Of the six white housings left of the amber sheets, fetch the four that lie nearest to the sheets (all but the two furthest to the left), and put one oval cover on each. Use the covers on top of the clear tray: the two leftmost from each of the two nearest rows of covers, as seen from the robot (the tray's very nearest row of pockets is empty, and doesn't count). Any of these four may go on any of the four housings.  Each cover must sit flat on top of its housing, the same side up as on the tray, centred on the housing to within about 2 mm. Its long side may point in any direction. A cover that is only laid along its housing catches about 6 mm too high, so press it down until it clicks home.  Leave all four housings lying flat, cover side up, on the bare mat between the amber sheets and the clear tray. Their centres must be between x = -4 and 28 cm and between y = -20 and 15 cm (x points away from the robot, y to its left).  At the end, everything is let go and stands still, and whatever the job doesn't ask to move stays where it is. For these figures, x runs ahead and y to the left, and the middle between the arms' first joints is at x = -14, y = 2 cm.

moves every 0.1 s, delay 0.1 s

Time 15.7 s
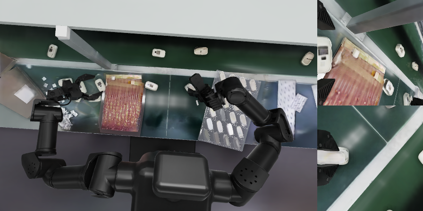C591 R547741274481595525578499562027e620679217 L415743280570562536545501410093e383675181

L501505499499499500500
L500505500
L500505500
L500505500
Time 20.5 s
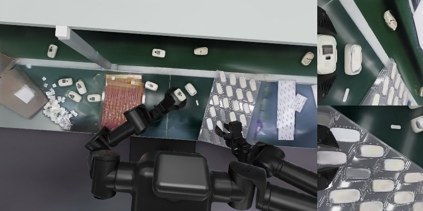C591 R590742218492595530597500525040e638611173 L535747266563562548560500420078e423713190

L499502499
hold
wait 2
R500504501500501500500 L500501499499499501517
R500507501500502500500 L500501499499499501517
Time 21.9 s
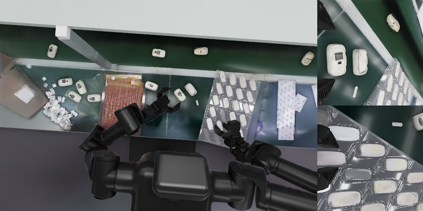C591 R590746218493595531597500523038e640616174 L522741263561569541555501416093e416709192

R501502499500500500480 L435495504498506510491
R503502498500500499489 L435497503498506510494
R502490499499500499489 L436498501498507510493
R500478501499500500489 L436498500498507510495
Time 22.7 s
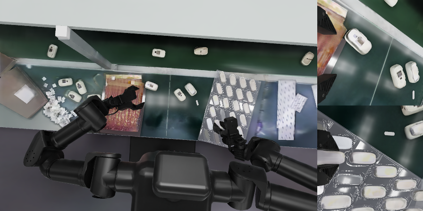C591 R583739223493596528596499528027e640619176 L471739262546586521533506406078e382671192

R445498547503489502490 L434503498497507511493
R444497547503490503490 L435503497496506510494
R445497547502490503490 L434502498496505510492
R444497547502490503490e458596546 L434502499497505510494
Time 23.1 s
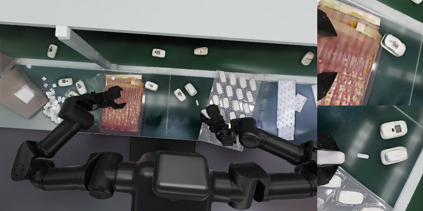C591 R564740238489596527591499542027e641655189 L445740261535593512520505402071e379662184

R445497547502490502490e451572552 L434501498497506510493
R444498544501490502490 L434501498497506510495
R448498541501490501490 L436501500497505509493
R452498538501491501490 L438501500497505509495
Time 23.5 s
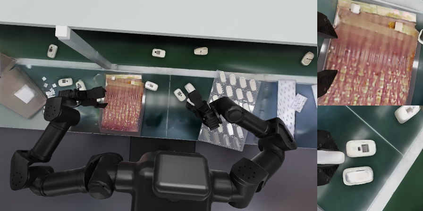C591 R543739255484595526584500555027e624682208 L419741259522598504508502400063e379661179

R465504528501493500490e472498538 L453505500498503507495
R476509520500495500490e483494526 L468510500499502504500
R491507510 L485507500
R497502504 L494503500
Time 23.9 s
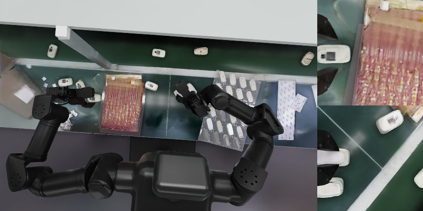C591 R530741265481595525579500562027e613683221 L403743259514599500502499400059e379660178

hold
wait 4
R499502500 L501507501
R499503499 L502513501500499500500
R499505498 L501515500
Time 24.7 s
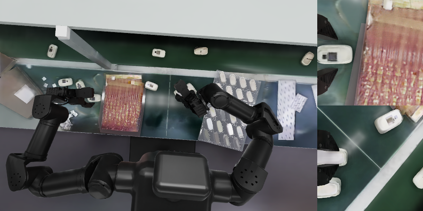C591 R530742266481595525578500562027e612683222 L402745259513599500503500400058e379660179

R499507498 L500513500
R500508498e503497500 L500509500
R500508499e503496501 L501506500
R502506500 L501502501500500500476
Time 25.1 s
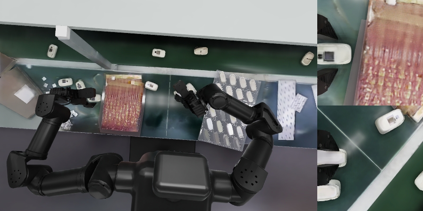C591 R529744266480595525578500562027e612684222 L402750259513599500504499400058e378659180

R501505499 L501500501500500500476
R501503500 L500499501500500500481
R501503500 L501499501500500500490
R501503499500501500514 L502486501500500500491
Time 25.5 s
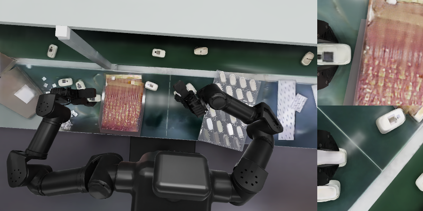C591 R529745265480595525578500562027e613683222 L402751259513599500504499400044e378659180

R502502499500501500514 L503473501500500500491
R502500499500500500511 L518468503502504500490
R501498499500500500505 L533470502502509500490
R501489499 L552482499501513500490
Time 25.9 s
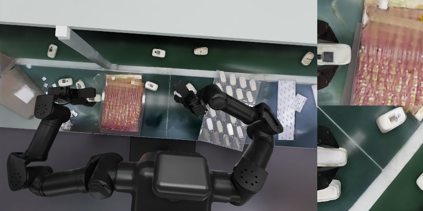C591 R530746265480595525578500562039e613683222 L407742258513599499501499400044e379659180

R502481500e505486508 L561493500500515500490
R513480496501503500500e516483500 L567499496500517500490
R524483492501506499500 L566500496500517500490
R535492484500508499500 L566500495499517500490
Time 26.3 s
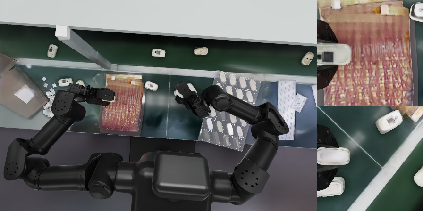C591 R533739264481595525580500560040e618679221 L431739258513599497481500402044e378654192

R541498480500510500500 L564500495500516500490
R545502477500511500500 L563500495500516500490
R545501476500510500500 L563500495499517501490
R545501476500510499500 L563500496500517501490e541483568
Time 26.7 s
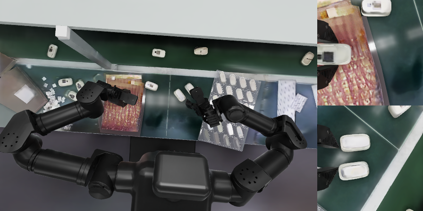C591 R548738256484595528587500548040e630671208 L458739257513599494460500409044e385641219

R546501477500511499500 L564501497500516501490e546495560
R546502476500511499500 L566502495500516500490
R547502476500510499500 L566501498500516499490
R542502477499509499500 L565500498500515499490
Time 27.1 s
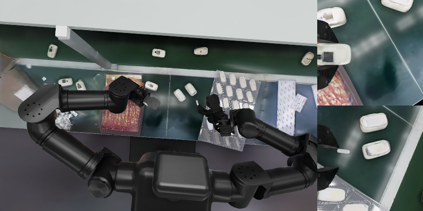C591 R568739246488594531594501533040e642653190 L487739255509599491437499422044e407636245

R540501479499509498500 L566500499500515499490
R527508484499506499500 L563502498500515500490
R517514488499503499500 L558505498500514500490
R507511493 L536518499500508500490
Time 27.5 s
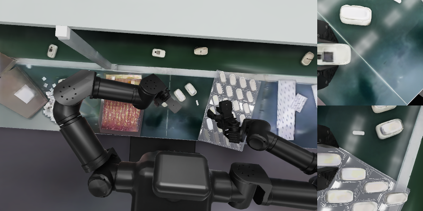C591 R579741241492595531597500525040e644638181 L512740254508599490422499437044e428638257

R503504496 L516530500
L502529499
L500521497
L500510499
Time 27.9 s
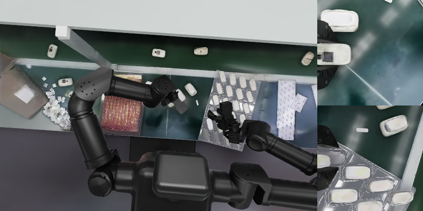C591 R580742240493595531597500525040e644637181 L515748254507599490421500439044e437643260

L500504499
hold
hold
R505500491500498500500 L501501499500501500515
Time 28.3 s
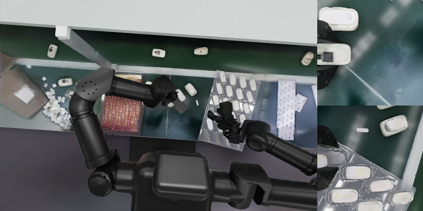C591 R580742240493595531597500525040e644636181 L515750254507599489421499439044e437644260

R509500482500496500500 L501501500500501500515
R513501475499495499500 L500499499500500500512
R512501475499494500500 L499496500500500500505
R508501484499497500500 L497484499
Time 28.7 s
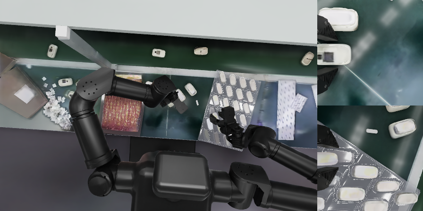C591 R583742234490595531595500531040e644629177 L515750254507599490421499439056e437644260

R505501493 L495471500
L476471503500501499500
L457478504500503499500
L441490504500503500500
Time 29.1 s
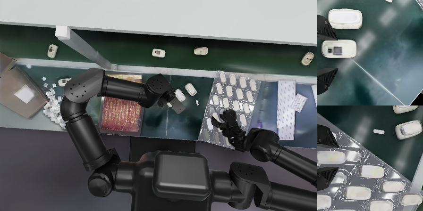C591 R584742231490595530595500532040e643624176 L509741255508599489420500440057e429638257

L436497502500504501500
L432500502500504501500
L433500502500504500500
L433500502500503500500
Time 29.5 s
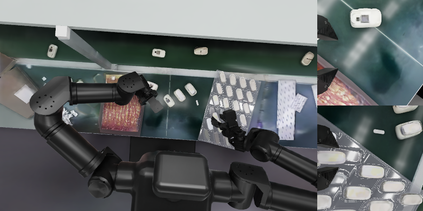C591 R584742231490595530595500532040e643624176 L483740256507599489416500445057e407635245

L434500502500503501500
L434500504500503500500
L434500506500502500500e466517452
L433501506500502500500
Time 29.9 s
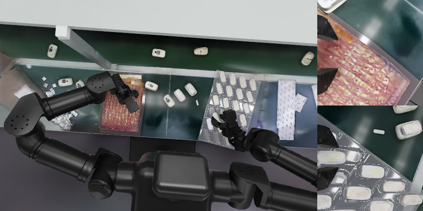C591 R584742231490595530595500532040e643624176 L456740257506599488413500451057e390637228

L435501506500503500500
L434500510500502500500
L434500512501502500500
L433500516501502501500
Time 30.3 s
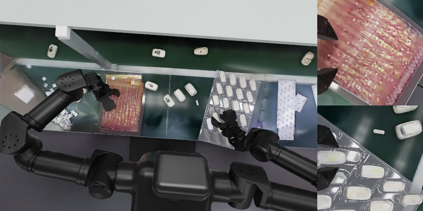C591 R584742231490595530595500532040e643624176 L430741259506599487411500455057e382643214

L434500518500503501500
L435499524501503500500
L435500525500502501500
L436500525500502502500
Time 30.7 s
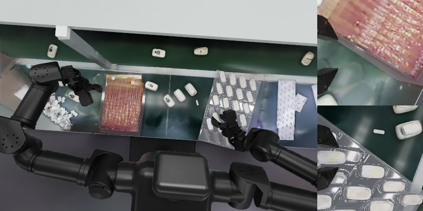C591 R584742231490595530595500532040e643624176 L404741266506599488408501460057e383642216

L439500525500502501500
L454505518500501501500
L468510513
L485508505
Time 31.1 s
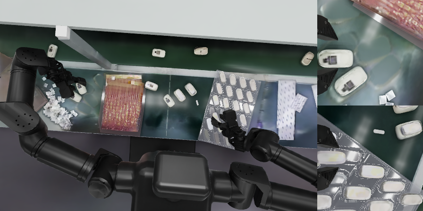C591 R584742231490595530595500532040e643624176 L384742275505599488407500464057e391641230

L495502502
hold
hold
hold
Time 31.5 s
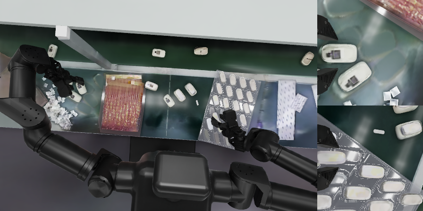C591 R584743231490595530595500532040e643625176 L381743276504599488407499463057e393642233

R500502500
R499503500
R499505500
R499505501
R500504500
R500504500
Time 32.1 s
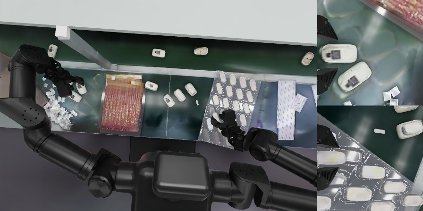C591 R584744231490595530595500532040e643626176 L381743276504599488407500463057e393642233

R500505500
R500505500
R500504500
R500504500
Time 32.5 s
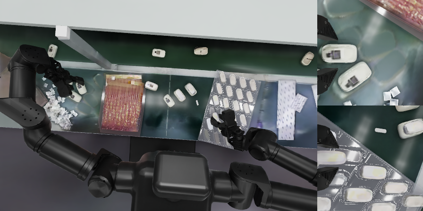C591 R584746231490595530595500532040e643627177 L381743276504599488407500463057e393642233

R499505501
R499505501
R500500500
R500500500
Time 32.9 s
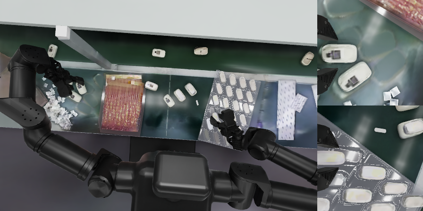C591 R584746231490595530595500532041e644629177 L381743276504599488407500463057e393642233

R500500500
R500499500
R500498500
hold
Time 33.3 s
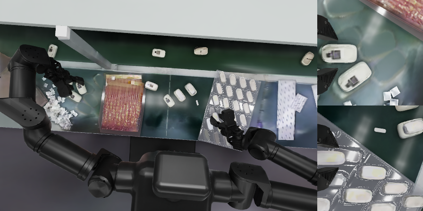C591 R584746231490595529595500532041e644628177 L381743276504599488407500463057e393642233

hold
R500500501501500500474
R500500501501500500474
R500501500500500500480
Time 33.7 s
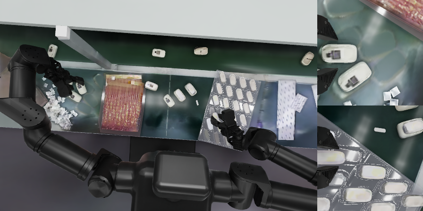C591 R584746231490595530595500532032e643628177 L381743276504599488407500463057e393642233

R501501499500500500488
R499489500500500500488
R497478501500500500488
R479477510501497500490
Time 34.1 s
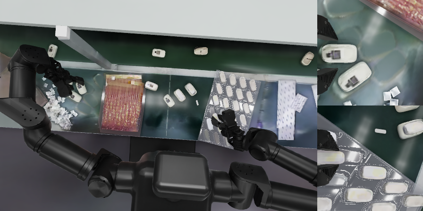C591 R584743231490595529595500531028e643628177 L381743276504599488407500463057e393642233

R463484517502494499490
R445491523502491501490
R438496525502491502490
R436498528502492503490
